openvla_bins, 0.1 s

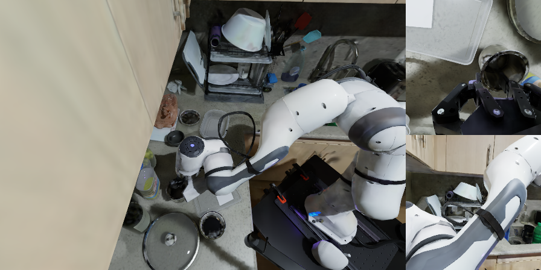R -83 214 780, -15 53 83, -83 39 -40, 40. Camera 844, 0 -61 -79

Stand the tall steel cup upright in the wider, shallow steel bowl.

128 130 132 128 128 128 117
